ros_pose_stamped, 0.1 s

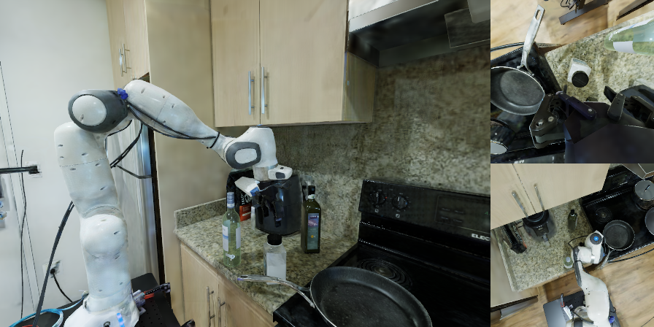R 493 -209 226, 12 -2 -99, 30 95 2, 88. Camera -39 -740 550, 61 78 -14, 79 -62 -2
pose: {position: {x: 0.4931, y: -0.2095, z: 0.2258}, orientation: {x: 0.152, y: 0.986, z: 0.000, w: 0.062}}
gripper: {position: 0.0878}

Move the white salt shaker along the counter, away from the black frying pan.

pose: {position: {x: 0.4883, y: -0.2159, z: 0.2250}, orientation: {x: 0.152, y: 0.987, z: -0.010, w: 0.061}}
gripper: {position: 0.0875}
